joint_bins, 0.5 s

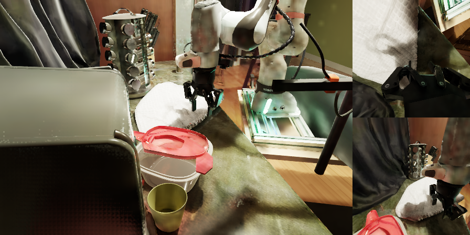R joints 26 -8 23 -147 4 140 -18, 290 330 62, 0 -1 -100, -89 45 0, 59. Camera 262 1035 455, 14 -85 -51, -99 -16 -1

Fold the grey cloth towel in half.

128 128 128 129 126 127 130 174
